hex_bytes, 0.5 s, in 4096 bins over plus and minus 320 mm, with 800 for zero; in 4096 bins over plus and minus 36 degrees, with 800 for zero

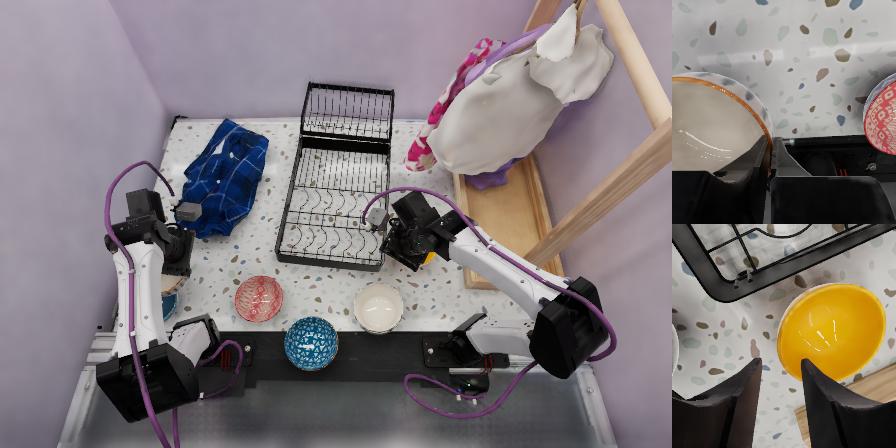R 174 848 390, -24 92 31, 48 -17 86, 35. L -347 810 333, 0 96 29, 100 3 -9, 5. Camera 944, 0 87 49, 100 0 0

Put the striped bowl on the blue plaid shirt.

80080080080080080099D97DA907F26898F6E60FFF
